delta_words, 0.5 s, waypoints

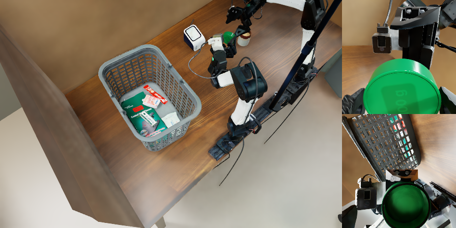R 291 943 964, -70 34 -62, 51 85 -11, 96. L 267 953 903, 41 -10 90, 75 -52 -40, 67. Camera 1194, -1 89 46, 100 1 0

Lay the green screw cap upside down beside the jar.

R left 3 down 4 near 7 tipaway 0 close 1 L right 8 up 3 away 26 ccw 2 close 6
